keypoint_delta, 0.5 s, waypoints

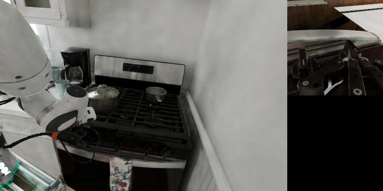R -319 531 564, -29 91 29, -94 -33 11, 0. Camera 525, 4 42 91, 100 -9 0

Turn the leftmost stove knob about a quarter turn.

R507505503499499500499499500
